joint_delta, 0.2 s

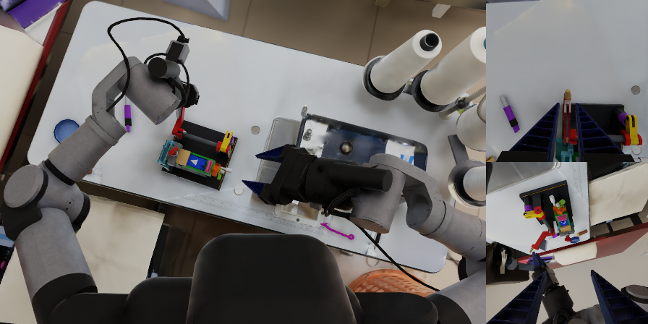R joints -27 -62 28 -141 -70 55 97, 289 -23 285, 22 68 -70, -87 45 17, 63. L joints -57 42 -43 -84 52 75 63, 508 150 159, 36 -13 -92, -31 -95 1, 25. Camera 145 -1 1159, 18 0 -98, 0 -100 0

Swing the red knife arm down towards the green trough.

R500500500500500500500501 L498500501500499499501501
